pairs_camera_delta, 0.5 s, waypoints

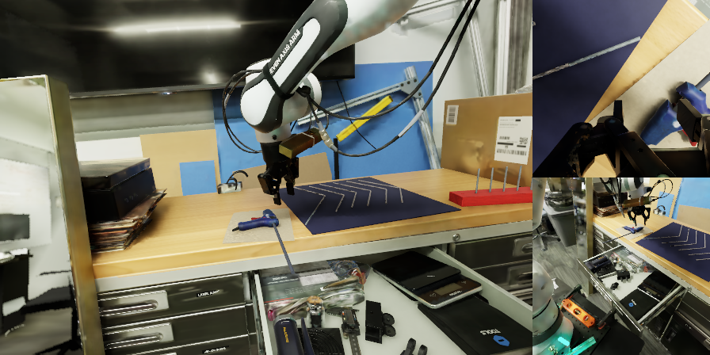R 50 53 713, 18 90 39, -67 40 -62, 51. Camera 298, -7 -97 -23

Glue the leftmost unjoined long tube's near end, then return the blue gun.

position x=-61 y=+15 z=-6 rotation rx=-11.9 ry=-35.4 rz=-9.4 grip=-1
